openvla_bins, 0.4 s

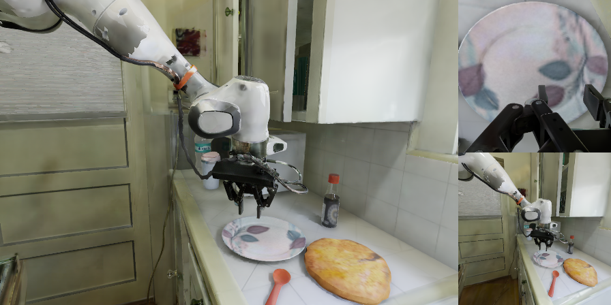R 56 159 655, 3 91 41, -94 -11 32, 45. Camera 376, 0 -98 -20

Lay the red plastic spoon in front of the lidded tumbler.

152 159 55 100 144 132 130
